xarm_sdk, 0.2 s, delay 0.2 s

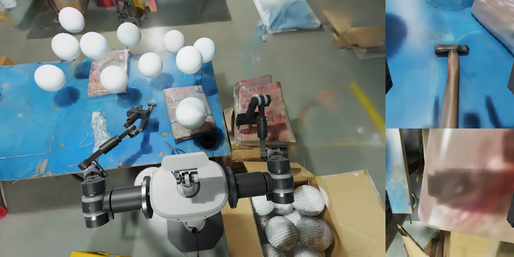R 472 -422 166, -4 1 -100, 2 -100 -1, 80. L 747 292 132, 79 -23 -56, -29 -96 -1, 80. Camera -194 -15 1419, 49 -3 -87, -11 -99 -2
right.set_servo_cartesian([472.4, -422.2, 166.5, -179.2, 2.0, 0.9])
right.set_gripper_position(850)
left.set_servo_cartesian([747.1, 291.8, 132.0, -178.9, -55.8, -17.8])
left.set_gripper_position(850)

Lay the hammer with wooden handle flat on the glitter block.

left.set_servo_cartesian([744.5, 288.7, 124.2, -180.0, -56.2, -18.9])
